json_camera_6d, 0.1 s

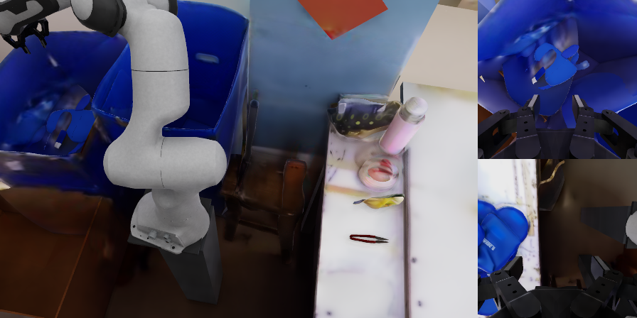R 76 492 533, -2 52 86, -99 -16 7, 85. L -648 -360 1173, -13 40 91, 79 -51 34, 42. Camera 1009, 0 -53 -85
{"right": {"position": [0.076, 0.492, 0.533], "rotation": [-0.171, 0.841, -0.513, -0.985, -0.155, 0.074], "gripper": 0.085}, "left": {"position": [-0.648, -0.360, 1.173], "rotation": [-0.601, -0.761, 0.247, 0.789, -0.514, 0.337], "gripper": 0.042}}

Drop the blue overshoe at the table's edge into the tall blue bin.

{"right": {"position": [0.076, 0.492, 0.533], "rotation": [-0.171, 0.841, -0.513, -0.985, -0.155, 0.074], "gripper": 0.085}, "left": {"position": [-0.621, -0.364, 1.110], "rotation": [-0.613, -0.746, 0.260, 0.782, -0.523, 0.340], "gripper": 0.042}}
